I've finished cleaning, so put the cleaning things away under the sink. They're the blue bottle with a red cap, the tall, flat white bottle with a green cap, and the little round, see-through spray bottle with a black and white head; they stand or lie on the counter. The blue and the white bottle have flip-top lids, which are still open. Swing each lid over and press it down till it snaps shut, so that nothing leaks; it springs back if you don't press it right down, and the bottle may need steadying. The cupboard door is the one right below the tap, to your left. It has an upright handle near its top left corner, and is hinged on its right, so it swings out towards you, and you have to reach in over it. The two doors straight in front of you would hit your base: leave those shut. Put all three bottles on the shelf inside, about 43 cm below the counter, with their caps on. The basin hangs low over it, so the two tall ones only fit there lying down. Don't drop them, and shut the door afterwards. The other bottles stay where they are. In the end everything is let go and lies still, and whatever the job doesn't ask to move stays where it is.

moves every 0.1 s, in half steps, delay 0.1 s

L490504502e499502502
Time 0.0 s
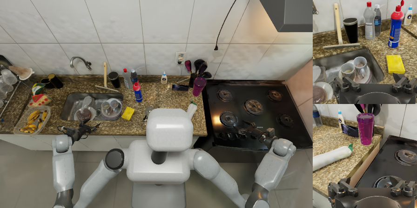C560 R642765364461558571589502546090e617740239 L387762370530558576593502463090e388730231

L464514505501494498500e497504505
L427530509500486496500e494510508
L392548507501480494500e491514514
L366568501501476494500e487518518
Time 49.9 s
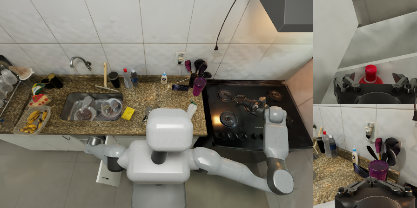C560 R618732404443542570578500563000e635705262 L370913386513592538403503525089e386767324

L472472453495472487500e454460475
L474464443494468481500e449450468
L475454437493462479500e444440464
L475442432494456477500e442428459
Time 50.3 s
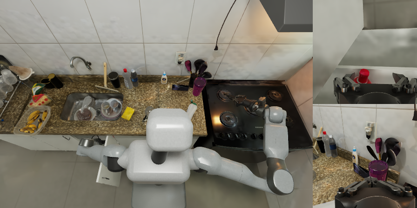C560 R618732404443542570578500563000e635705262 L363906377514591538401514503089e377757319

L483430430493454472500e442418454
L493418428494450471500e444408450
L498406432495448469500e450398447
L511396432494446466500e456392443
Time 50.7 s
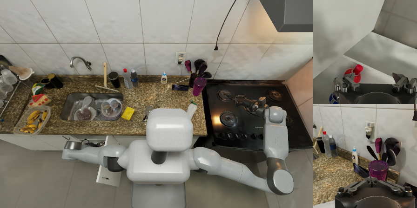C560 R618732404443542570578500563000e635705262 L357891363517590541411532467089e366740309

L520384441495444464500e466384441
L533374450498444463500e475378441
L543368458501444462500e487378440
L552364465501446462500e499376444
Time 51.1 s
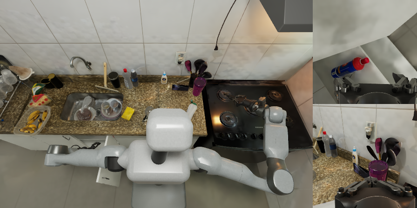C560 R618732404443542570578500563000e635705262 L358866352520586547443550435089e360716297

L558362473502446463500e509378444
L565362481504448464500e519382447
L571366486504452464500e528386451
L572370493506454465500e535394455
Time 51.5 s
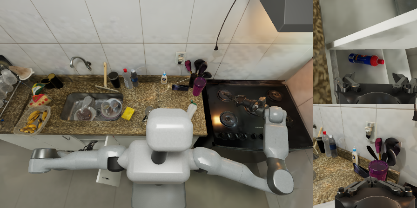C560 R618732404443542570578500563000e635705262 L368837347520579558487561422089e362691286

L570378498507456468500e542402460
L569388500505462471500e544410464
L565400503504466473500e546420469
L560414505504470478500e544432475
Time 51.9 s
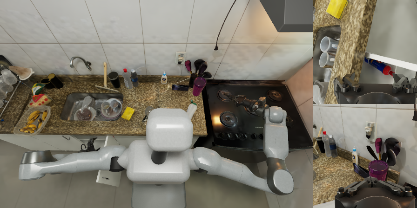C560 R618732404443542570578500563000e635705262 L380813346517572567525563426089e370672278

L554430504504476482500e539446479
L545444504503480484500e532458484
L532460502503486488500e525468490
L520476501501492494500e516482494
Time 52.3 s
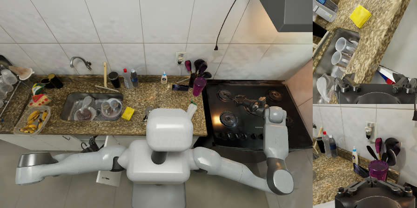C560 R618732404443542570578500563000e635705262 L389800347513568572545561434089e377661274

L510490498e508492497
L504498500
L501500498
hold
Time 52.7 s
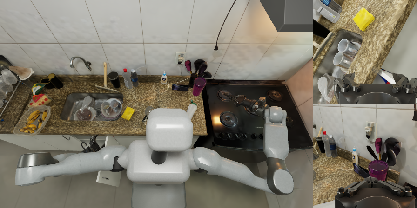C560 R618732404443542570578500563000e635705262 L390797348513567573548560436089e379659273

hold
L503502504501498498500e496506500
L511502523505494494500e485520499
L524504552511488487500e470542501
L538504577516484481500e458562504
L553502597519482476500e449582509
